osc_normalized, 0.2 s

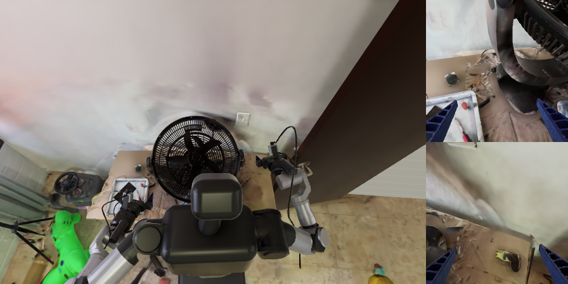R 447 -329 227, 80 19 -57, 25 -97 1, 103. L 262 336 196, 88 -27 -38, -27 -96 6, 103. Camera -152 6 1390, 51 -3 -86, -4 -100 2

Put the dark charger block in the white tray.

[0.000, 0.000, 0.000, 0.000, 0.000, 0.000, -1.00, 0.241, 0.197, -0.134, -0.001, 0.238, 0.025, -1.00]
